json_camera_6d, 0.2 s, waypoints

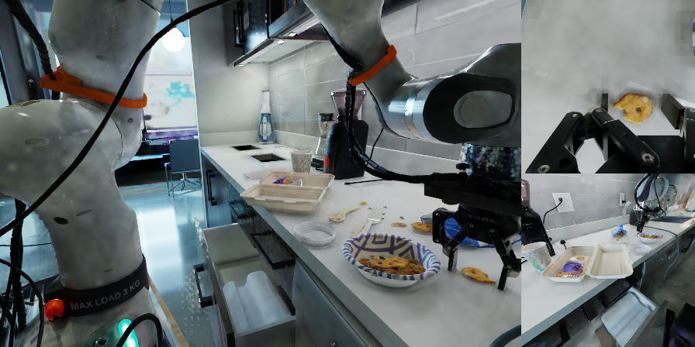R 356 167 450, 4 97 24, -63 -16 76, 60. Camera 290, -4 -97 -24
{"arm": {"position": [0.356, 0.167, 0.450], "rotation": [-0.774, 0.180, -0.608, -0.632, -0.158, 0.758], "gripper": 0.060}}

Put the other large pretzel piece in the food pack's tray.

{"arm": {"position": [0.360, 0.165, 0.450], "rotation": [-0.772, 0.183, -0.609, -0.635, -0.157, 0.757], "gripper": 0.050}}
